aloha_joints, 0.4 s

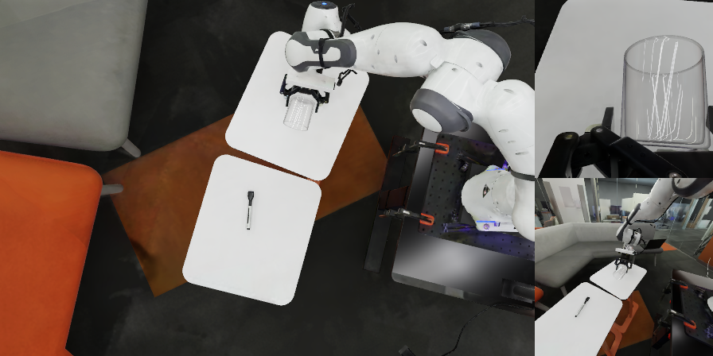R joints -26 61 -2 -87 39 120 32, 562 -160 41, -4 62 -78, 100 2 -3, 88. Camera 584 212 1453, 2 -9 -100, -97 -24 0
[-0.454, 1.064, -0.027, -1.526, 0.689, 2.097, 0.562, 1.00]

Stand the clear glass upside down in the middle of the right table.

[-0.463, 1.100, -0.012, -1.486, 0.730, 2.094, 0.542, 1.00]
